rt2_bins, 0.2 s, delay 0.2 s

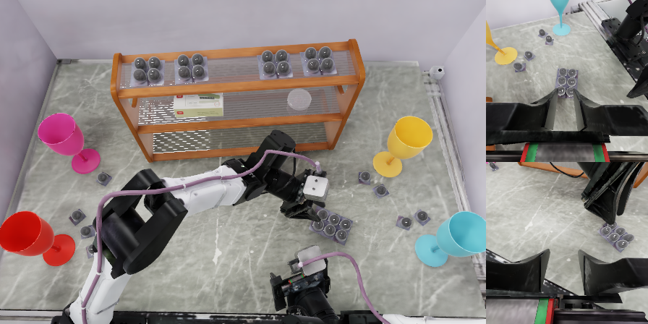R 129 -94 72, 83 36 -43, 39 -92 -3, 64. L 265 -172 63, -31 -88 -34, -94 33 1, 35. Camera -4 -7 852, 44 1 -90, 2 -100 -1

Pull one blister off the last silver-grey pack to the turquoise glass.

0 128 128 128 128 128 128 73 124 116 125 126 126 121 56
